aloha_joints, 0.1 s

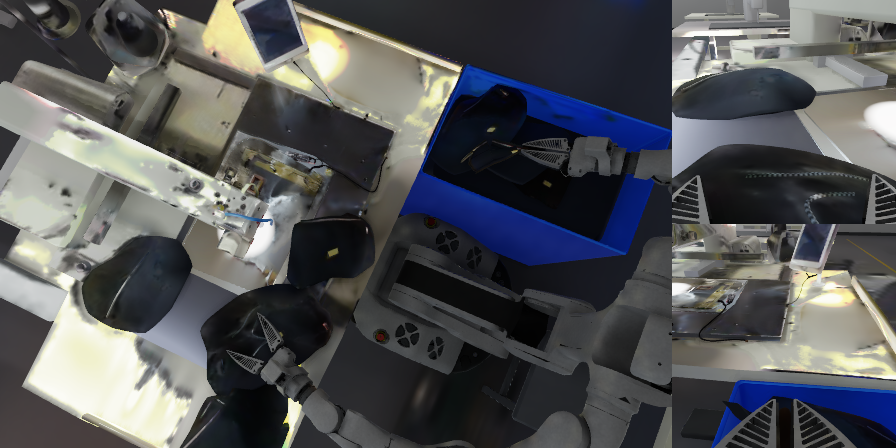R joints -153 -5 75 -156 56 -37 32, 305 -424 165, 89 10 -44, 12 -99 0, 9. L joints 53 48 20 -72 -45 26 -16, 809 375 78, 90 -23 -37, -25 -97 1, 119. Camera 617 174 1462, 7 -14 -99, -91 -42 0
[0.925, 0.837, 0.356, -1.262, -0.791, 0.452, -0.278, 0.99, -2.672, -0.083, 1.317, -2.724, 0.978, -0.646, 0.559, 0.07]

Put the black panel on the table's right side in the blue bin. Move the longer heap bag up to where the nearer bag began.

[0.923, 0.844, 0.348, -1.277, -0.796, 0.468, -0.275, 1.00, -2.701, -0.027, 1.312, -2.711, 0.939, -0.590, 0.628, 0.00]
